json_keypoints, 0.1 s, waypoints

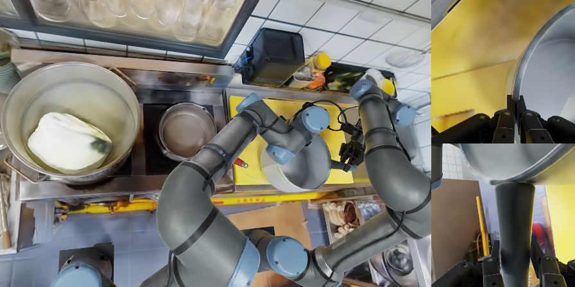R 292 -673 158, -74 32 -60, 59 -13 -80, 34. L 433 -400 174, 17 -28 -94, -79 -61 3, 4. Camera 147 190 1036, 26 -32 -91, -9 -95 31
{"right": {"points": [380.7, -710.9, 229.8, 276.2, -669.4, 180.0, 308.1, -676.3, 136.8]}, "left": {"points": [412.1, -366.2, 287.6, 423.3, -407.5, 174.8, 442.8, -392.6, 174.0]}}

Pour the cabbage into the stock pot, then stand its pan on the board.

{"right": {"points": [380.2, -711.2, 228.2, 286.1, -671.4, 164.5, 297.9, -673.9, 148.6]}, "left": {"points": [410.1, -366.6, 285.1, 423.1, -407.2, 172.4, 439.4, -395.0, 171.7]}}
